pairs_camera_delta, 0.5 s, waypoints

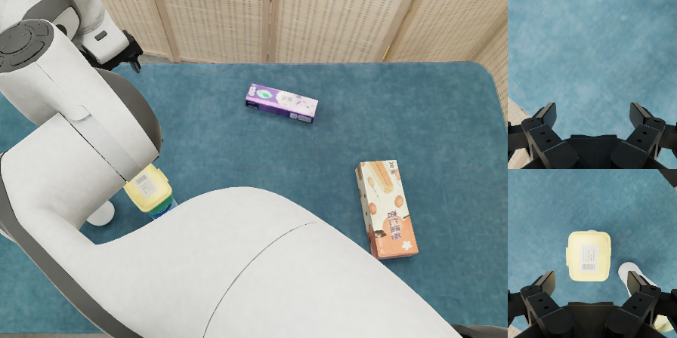R -217 4 636, 0 36 93, -75 62 -24, 85. L -297 -194 801, 2 37 93, -70 67 -25, 85. Camera 850, 0 -37 -93

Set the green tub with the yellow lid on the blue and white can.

R: position x=+4 y=+2 z=-2 rotation rx=-0.3 ry=+0.0 rz=+0.0 grip=+1 | L: position x=+0 y=+0 z=+0 rotation rx=+0.0 ry=-0.1 rz=+0.1 grip=+1
